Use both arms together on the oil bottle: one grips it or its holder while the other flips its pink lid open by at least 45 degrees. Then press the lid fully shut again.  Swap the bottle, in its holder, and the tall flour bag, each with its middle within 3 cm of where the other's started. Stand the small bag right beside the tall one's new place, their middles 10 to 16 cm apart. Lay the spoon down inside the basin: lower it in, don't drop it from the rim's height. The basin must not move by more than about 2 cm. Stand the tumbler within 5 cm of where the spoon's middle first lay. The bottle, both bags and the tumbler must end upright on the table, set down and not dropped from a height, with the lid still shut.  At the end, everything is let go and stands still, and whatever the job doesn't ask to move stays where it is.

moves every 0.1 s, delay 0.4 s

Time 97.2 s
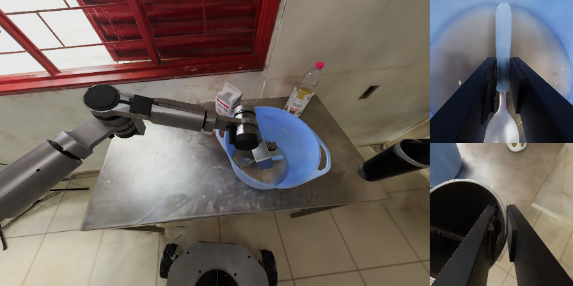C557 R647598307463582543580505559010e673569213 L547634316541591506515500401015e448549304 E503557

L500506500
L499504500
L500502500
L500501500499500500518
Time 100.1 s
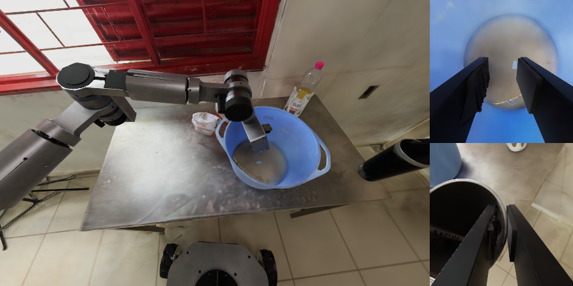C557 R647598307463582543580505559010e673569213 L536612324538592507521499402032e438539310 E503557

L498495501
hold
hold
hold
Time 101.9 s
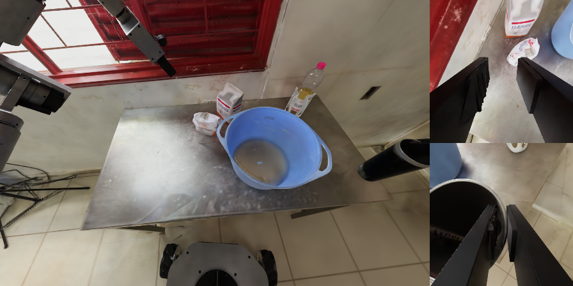C557 R647598307463582543580505559010e673569213 L460573374536591521550500414032e387540320 E503557

R496489506501501500500e503496506
R490478513e506490515
R484468519502500500500e508483524
R478460522e508478530
R470454523502499499500e507472537
R461448524503499499500e505467542
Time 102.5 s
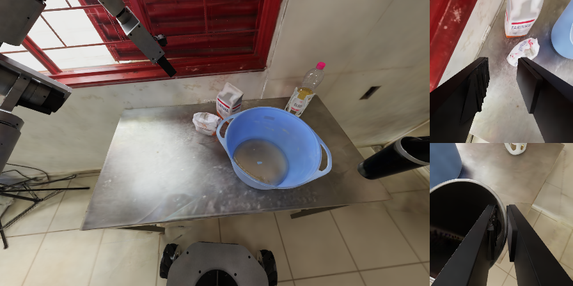C557 R646595309463582544581505558010e674567216 L460573374536591521550500414032e387540320 E503557

R453445521503498500500e501463545
R446445515503498500500e496460547
R438444509502497500500e490456550
R431446502502496500500e484454550
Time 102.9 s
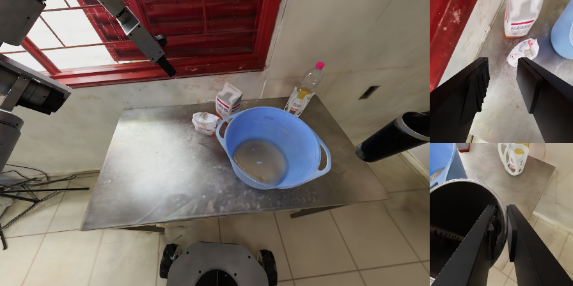C557 R635577319463581546581504558010e677557230 L460573374536591521550500414032e387540320 E503557

R429452494501496500500e478454546
R429458485500496500500e473454542
R429465478500496500500e468456539
R431470472499495500500e464458535
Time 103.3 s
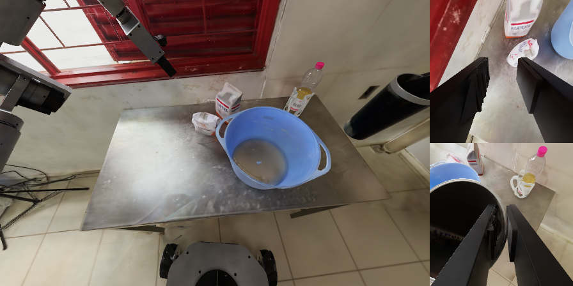C557 R610553325461579547580503560010e675540250 L460573374536591521550500414032e387540320 E503557

R436478468499495499500e462460530
R444485466499496498500e461464524
R452489466498496498500e463469519
R460492469498497498500e466474514
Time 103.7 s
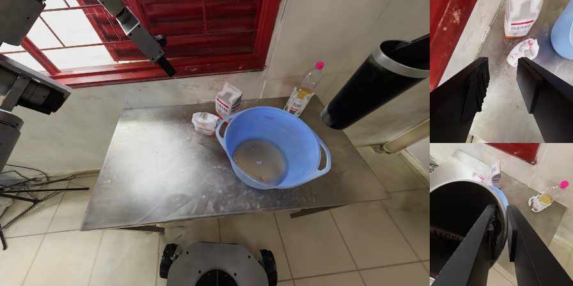C557 R583537320459578546577504563010e665522267 L460573374536591521550500414032e387540320 E503557

R468496473499498499500e472480510
R478498480499498499500e480487507
R488499489e488492504
R495499496e496497501
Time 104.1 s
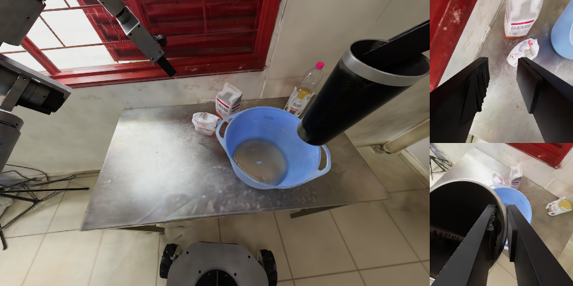C557 R559530306457581541574505568010e650508278 L460573374536591521550500414032e387540320 E503557

hold
hold
hold
hold
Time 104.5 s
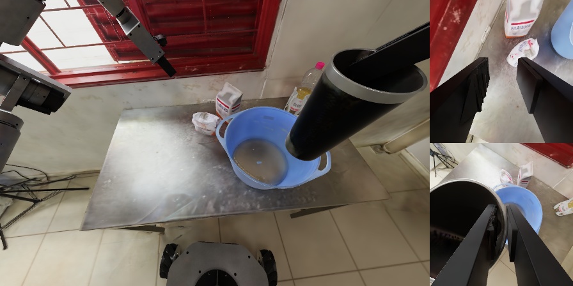C557 R549529298458582538572505569010e641501281 L460573374536591521550500414032e387540320 E503557

R496500503e497500502
R483502511e487498508
R465505521e472497516
R449512529499499501500e459500524
R435522534e448505529
R424534537e436512531
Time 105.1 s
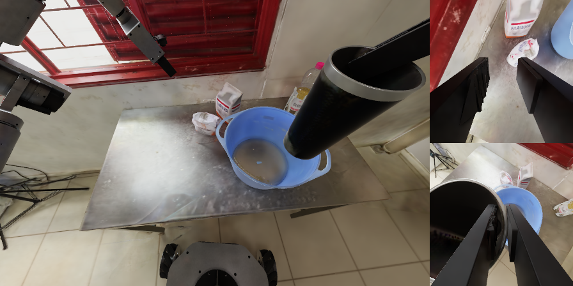C557 R547529299457582539572505569010e638501282 L460573374536591521550500414032e387540320 E503557

R416546534499498499500e428521530
R412558528499497499500e424531525
R412571520499497499500e423541519
R417579508499496498500e426547511
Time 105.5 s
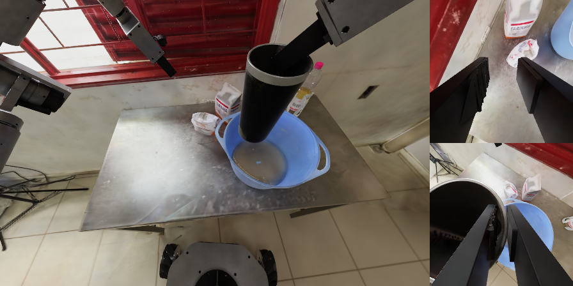C557 R523535313456581538572506569010e620503292 L460573374536591521551500414032e387540320 E503557

R424581496499495498500e431550502
R432578487500495499500e439550494
R444570480500495499500e448546489
R455559476500495499500e458538486
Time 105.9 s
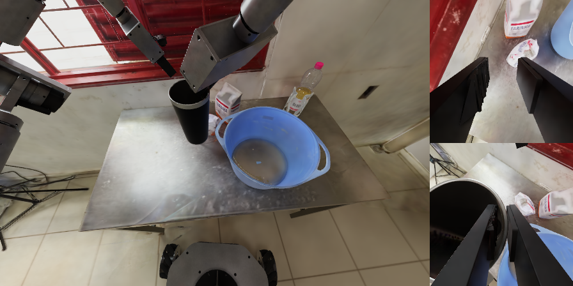C557 R486560326455581537569506572010e589516302 L460573374536591521551500414032e386540319 E503557

R468544479500497499500e469528487
R483525486e482516491
R493509494e494506496
R498501499
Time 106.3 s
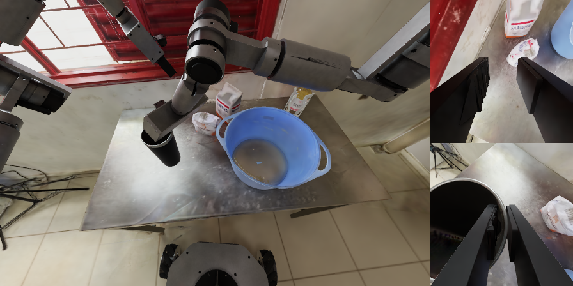C557 R458591321453582533564505576010e565535301 L460573374536591521551500414032e386540319 E503557

hold
hold
hold
R500506500
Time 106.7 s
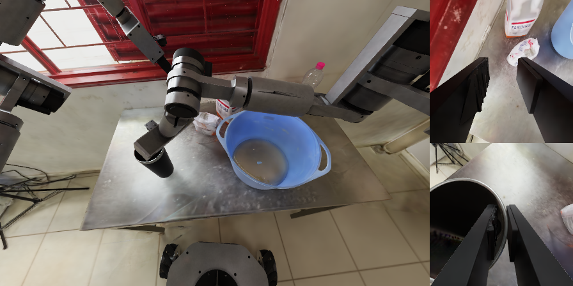C557 R451601316453582532563505578010e558542297 L460573374536591521551500414032e386540319 E503557

R501512500500499500500
R501514499
R500514499
R500509500
R500506500
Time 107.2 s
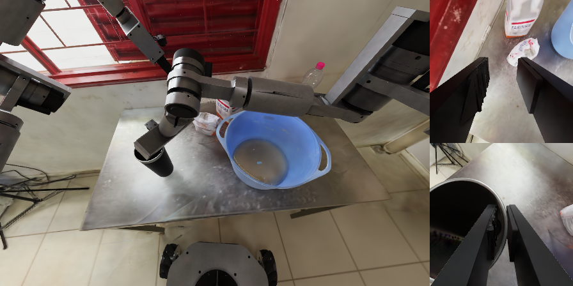C557 R451601316453582533563505578010e558543297 L460573374536591521551500414032e386540319 E503557

R500506500
R500505499
R500502499
R500501500500500500526
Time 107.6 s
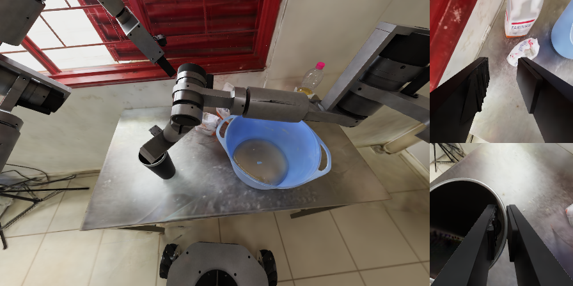C557 R452607316453582532562505578010e558545298 L460573374536591521551500414032e386540319 E503557

R500500500500500500526
R501500500501500500506
hold
hold
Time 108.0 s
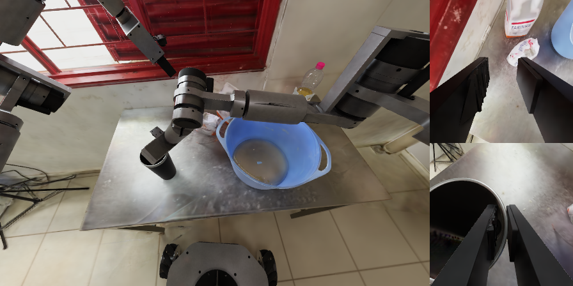C557 R452609317453582532562505578010e558546298 L460573374536591521551500414032e386540319 E503557

hold
R500494500
R500488500
R499485500
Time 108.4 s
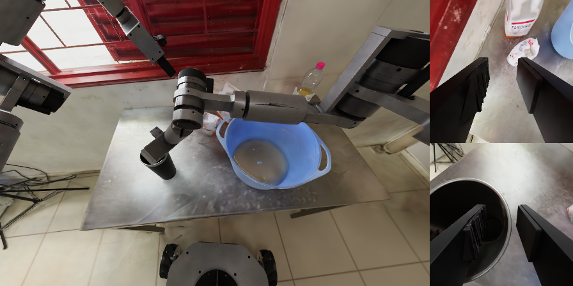C557 R452608316453582533562505578036e558546298 L460573374536591521551500414032e386540319 E503557

R500485500
R500485501
R500490501
R500491500
R500487500
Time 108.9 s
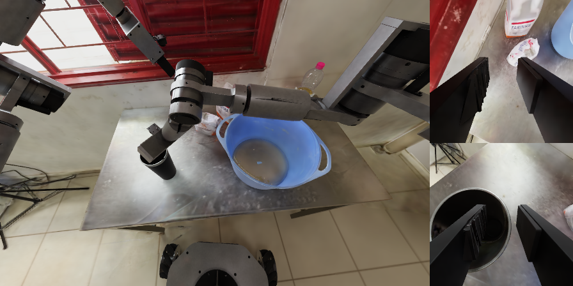C557 R451604316453582533562505578036e558544298 L460573374536591521551500414032e386540319 E503557

R499485501
R500485500
R500485500
R500490501
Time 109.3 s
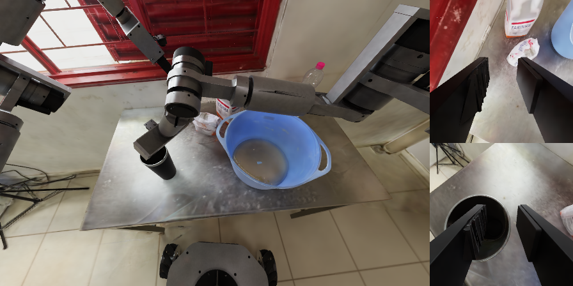C557 R451599316453582533562505578036e558541297 L460573374536591521551500414032e386540319 E503557

R500496501
hold
hold
hold
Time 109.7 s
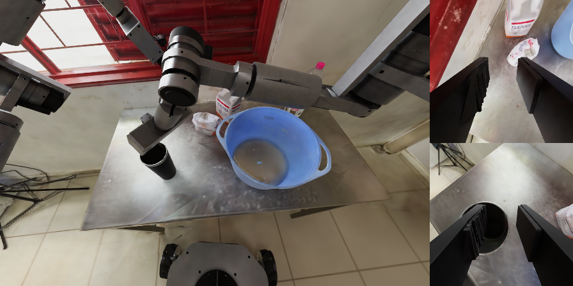C557 R451593316452582533562505578036e558538297 L460573374536591521551500414032e386540319 E503557

R506486495e507487503
R524458482500499501500e524458506
R542445473e539438505
R540462481501501499500e533450500
R520484493e515477498
R504495500
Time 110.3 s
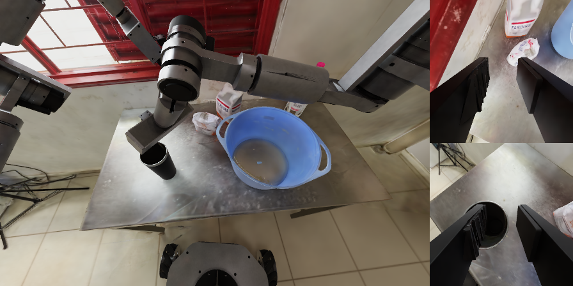C557 R452591315453582533562505578036e558536297 L460573374536591521551500414032e386540319 E503557

R500500501
R500500501
hold
hold
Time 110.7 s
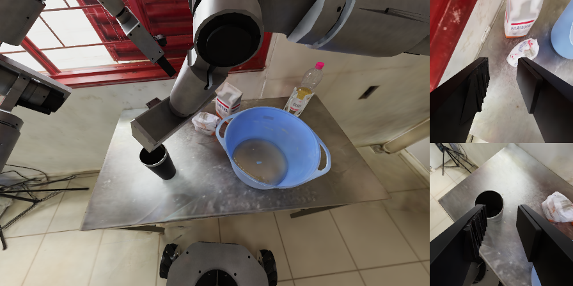C557 R466575307452582533562505578036e571517298 L460573374536591521550500414032e387540320 E503557

hold
hold
hold
hold
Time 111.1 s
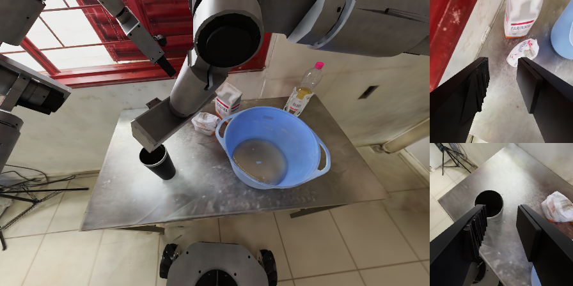C557 R466575307452582533562505578036e571517298 L460573374536591521551500414032e387540320 E503557

hold
hold
hold
hold
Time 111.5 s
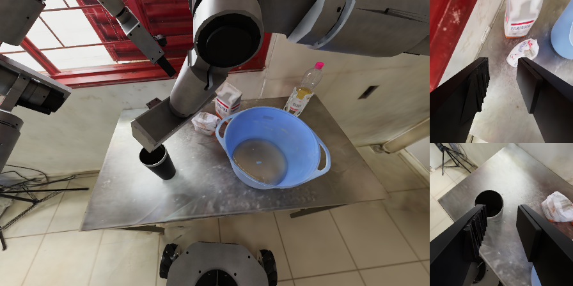C557 R466575307452582533562505578036e571517298 L460573374536591521551500414032e387540320 E503557

hold
hold
hold
hold
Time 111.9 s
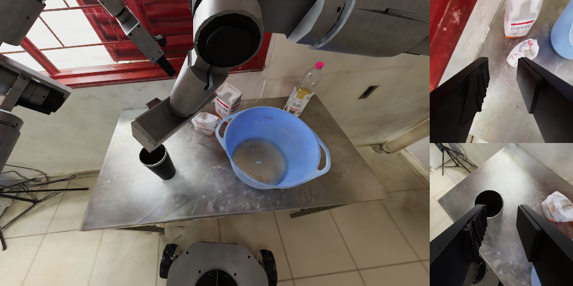C557 R466575307452582533562505578036e571517298 L460573374536591521551500414032e387540320 E503557

done
